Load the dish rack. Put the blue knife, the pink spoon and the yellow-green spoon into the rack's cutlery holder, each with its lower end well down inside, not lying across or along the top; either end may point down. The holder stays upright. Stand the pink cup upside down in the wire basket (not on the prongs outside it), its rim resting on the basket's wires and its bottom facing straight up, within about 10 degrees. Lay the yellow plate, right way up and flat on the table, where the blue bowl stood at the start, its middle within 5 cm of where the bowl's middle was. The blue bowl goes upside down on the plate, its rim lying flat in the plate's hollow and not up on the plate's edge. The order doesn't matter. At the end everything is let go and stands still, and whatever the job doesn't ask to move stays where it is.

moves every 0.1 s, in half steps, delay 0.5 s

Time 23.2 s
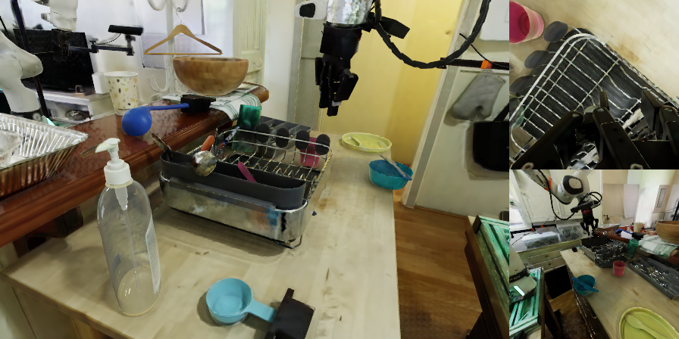C526 R539541409504598519527518405034e644443353

R551518549504476495500
R553518553505472494500
R560520563506470492500
R549516548504476495500
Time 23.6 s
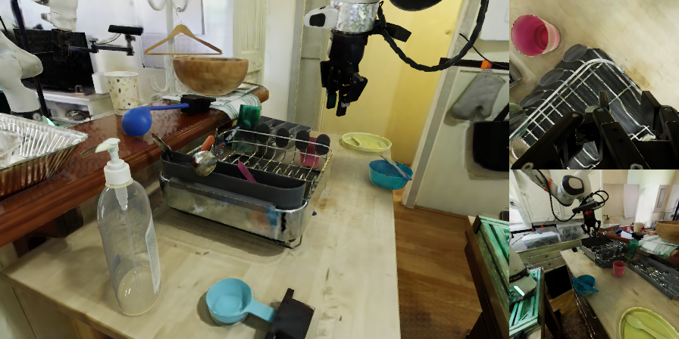C526 R547544419506597523540519410034e646443353

R550516551504476495500
R550518553504472495500
R556520563505470494500
R548518547504476495500
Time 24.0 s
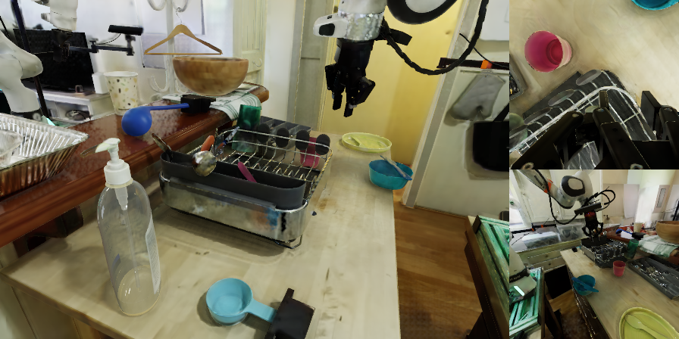C526 R554547429508596527551519416034e647443354

R548520549504476495500
R549522552505472494500
R553526563506470492500
R544522549502476494500
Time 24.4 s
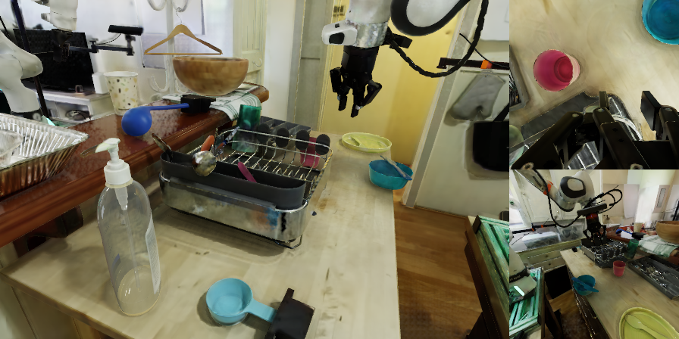C526 R561549438508595530562519424034e648443355

R543526553503476492500
R542528558503474492500
R549534569504470491500
R540530554503476492500
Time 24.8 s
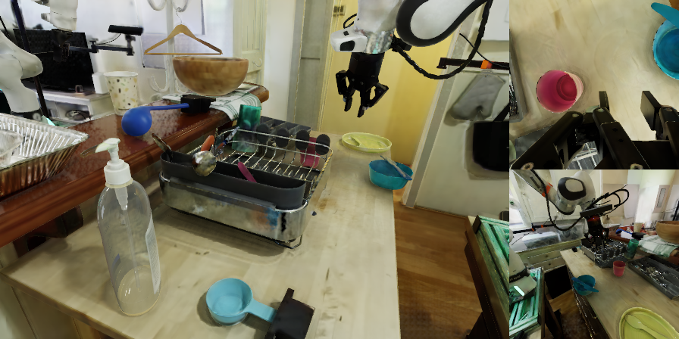C526 R568551446508594534571519432034e648443356

R541532556503476492500
R541532559506474492500
R547534568506470492500
R539530555505478494500
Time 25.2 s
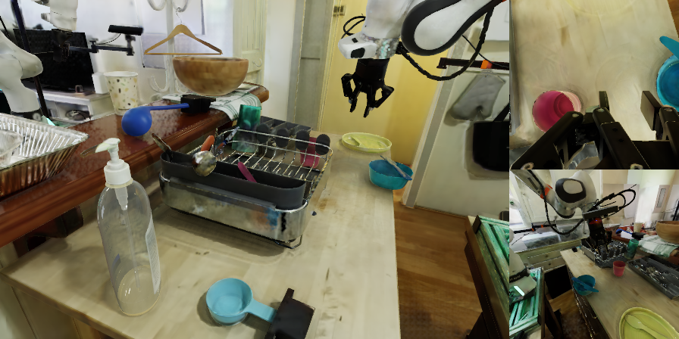C526 R575554455508593537579517441034e648443358

R541532556503476492500
R540532561504474491500
R545534572505470489500
R538528560506478492500
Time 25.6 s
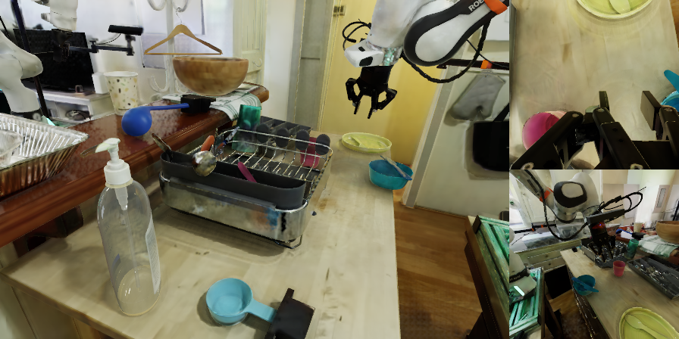C526 R581557464507591541586515452034e646444360

R539530565506476492500
R537532571507474490500
R542536582508472489500
R534530566507478490500
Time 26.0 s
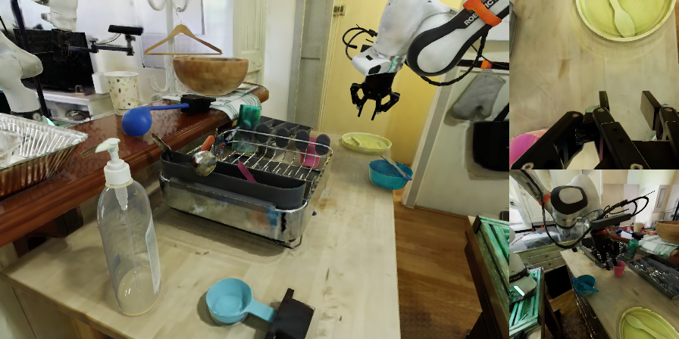C526 R588561472505590543592512463034e644444364

R534536569507478490500
R532540572507474490500
R534542579507472490500
R530538568506480492500
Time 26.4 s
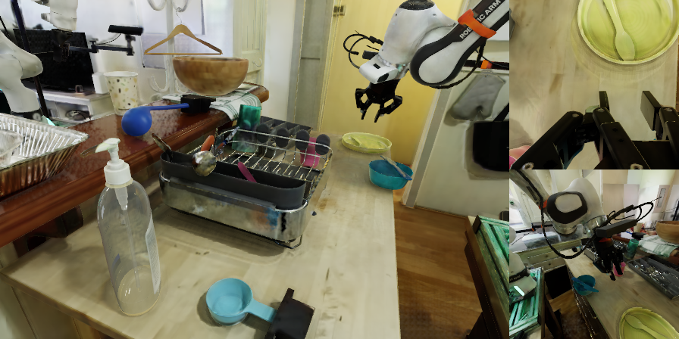C526 R594565481503589546596510474034e640446368

R521540560505484494500
R508540550505486494500
R500538544504488495500
R499536539502490497500
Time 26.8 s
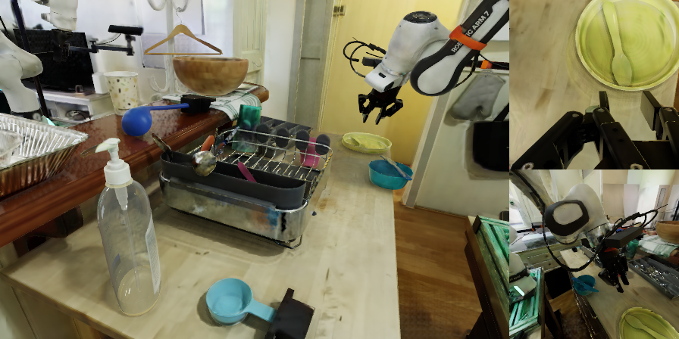C526 R599570489501587550599506487034e635448375

R499530536502492497500
R499524532501494498500
R502520528503494500500
R501516526
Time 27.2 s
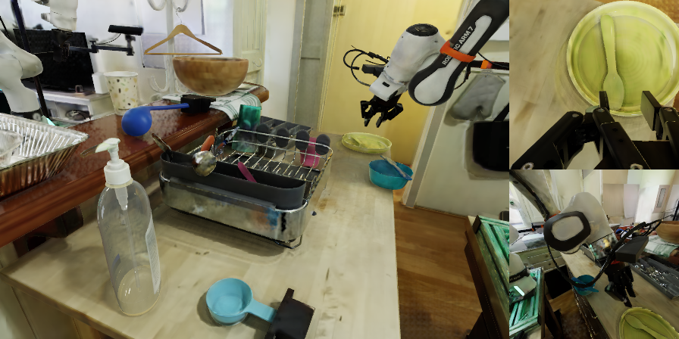C526 R603576496501586551600502495034e631451381

R502516524503496500500
R501516523
R498512520
R497508518
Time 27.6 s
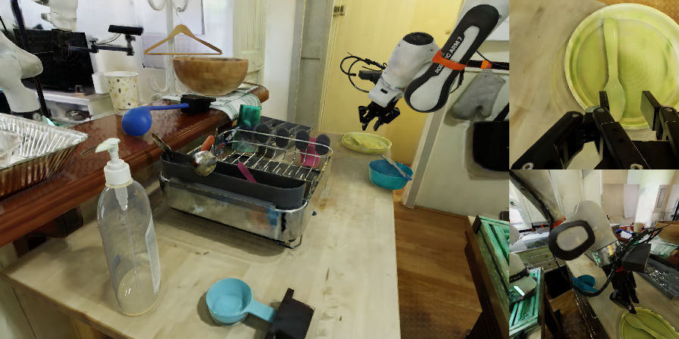C526 R603580499500586552600501499034e628454385

R498506513
R499502512
R500502510
R500502510
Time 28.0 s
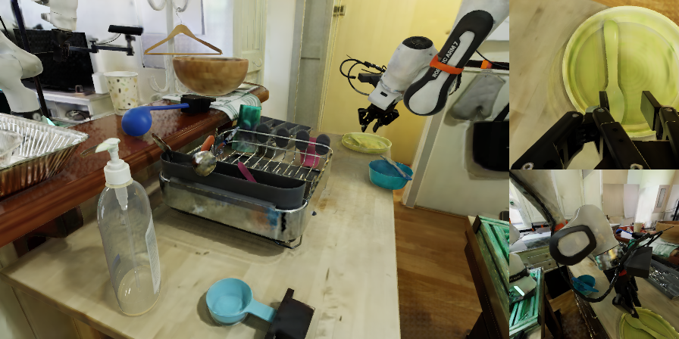C526 R603581501500585552600500500034e627456387

R499502509
R498502506
hold
hold
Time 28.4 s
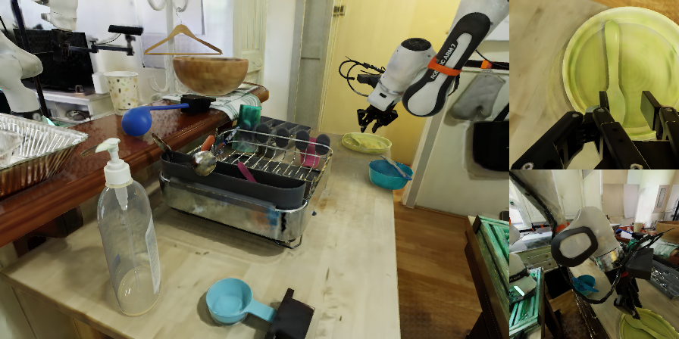C526 R603582502500585553600500501034e626456388

hold
hold
hold
R501516513
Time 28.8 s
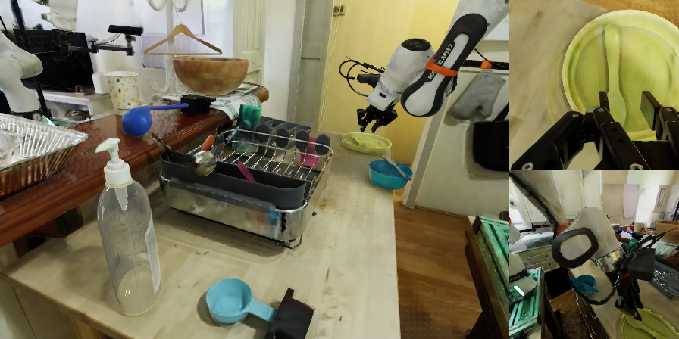C526 R603582503499585553600500501034e626457389

R500534527
R500552537
R501560543
R499550536
R497544532
R496536529
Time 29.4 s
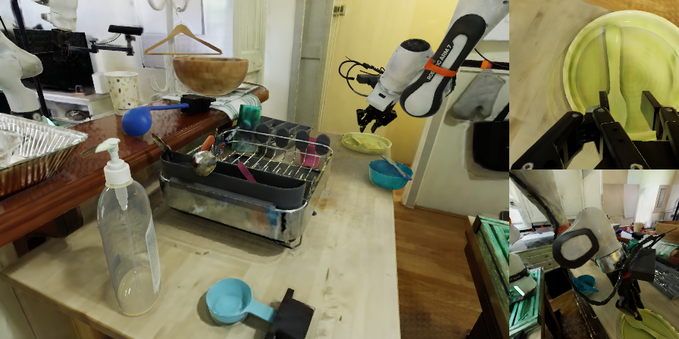C526 R603583504499585553600501501034e625458391

R496530526
R496520519
R498516516
R498514513
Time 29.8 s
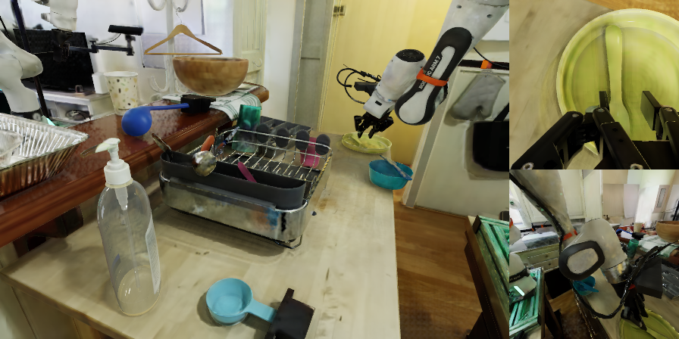C526 R604591508499585552600501500034e623463396

R498514513
R498514513
R498516513
R498518513
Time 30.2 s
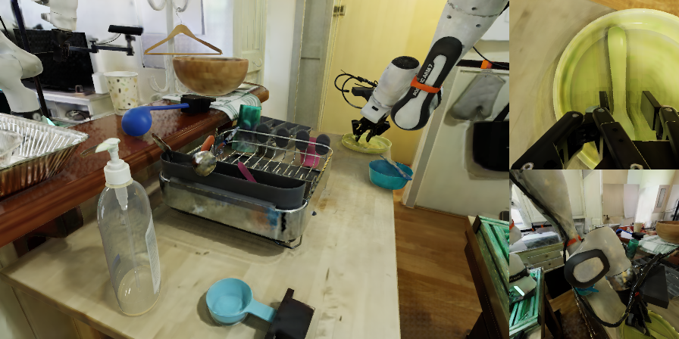C526 R603595511499585553600500501034e622467400

R497514510
R497508508
R496504505
hold
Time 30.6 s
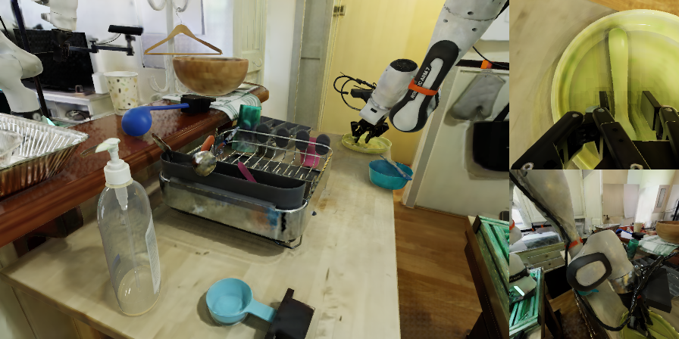C526 R603596513499585553600500501034e621468402

hold
hold
R500500500500498500466
R500500500500498500466
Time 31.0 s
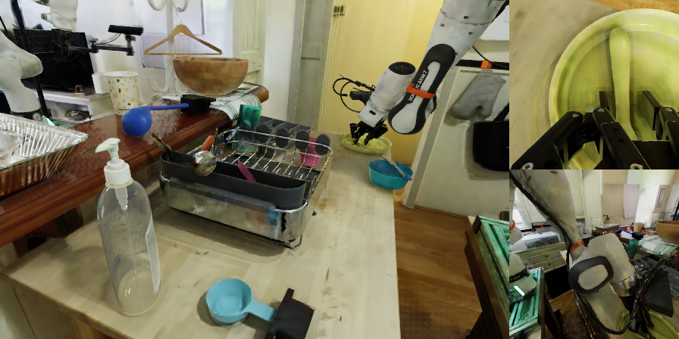C526 R603598514499585553600500501034e621470403

R500500500500498500469
R500500500500498500478
R500500500500498500485
R500500500498498499485
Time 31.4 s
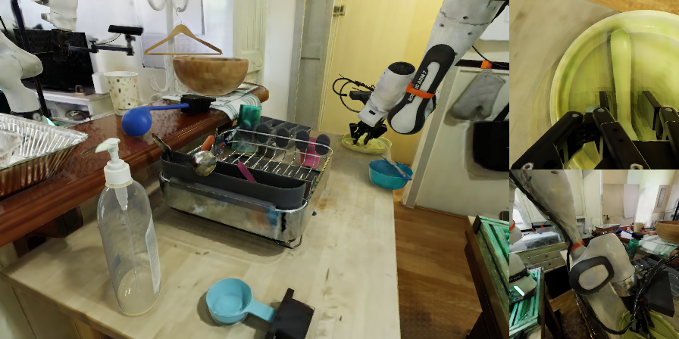C526 R603598514499585553600500501031e621470403

R501500498498500499485
hold
hold
hold
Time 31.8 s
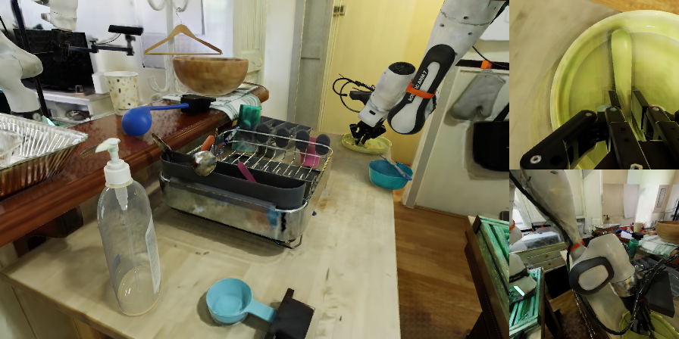C526 R603598514499585553600501501016e621470403

hold
hold
hold
hold
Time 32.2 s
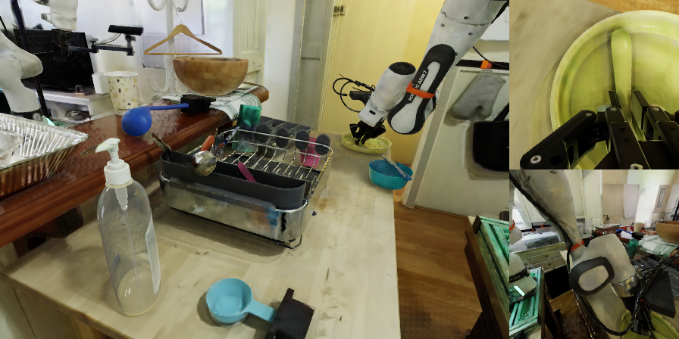C526 R603598514498585553600501501016e622470404

hold
hold
hold
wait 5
R500468497
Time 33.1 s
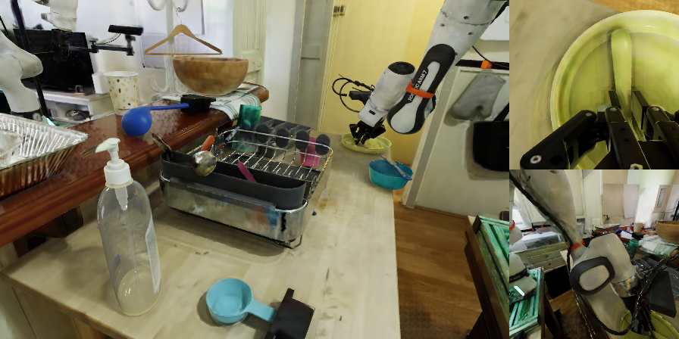C526 R603598514499585552600500502016e622470403

R500436497
R481396486496510509490
R463366473493520517490
R434362448490530525490
R413372422486536529490
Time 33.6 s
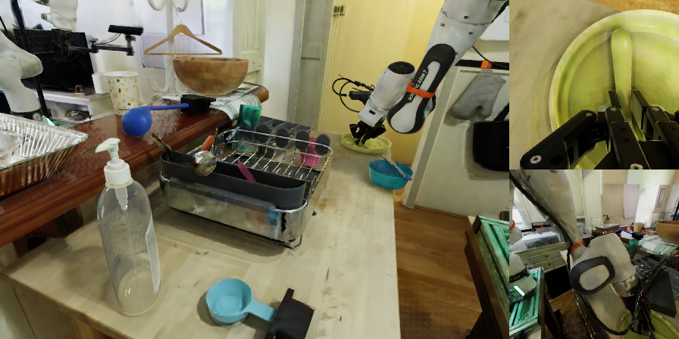C526 R603598514500585552600500501016e623469403

R410404413485536528490
R416432412484532526490
R428452421486530522490
R450470442490524520490
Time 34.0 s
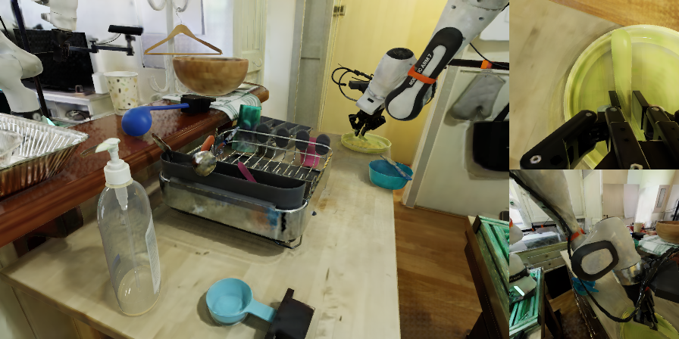C526 R599584513500587550600504494016e627462397

R453472446492524519490
R448470445490524520490
R438464438489526522490
R444466447492522519490
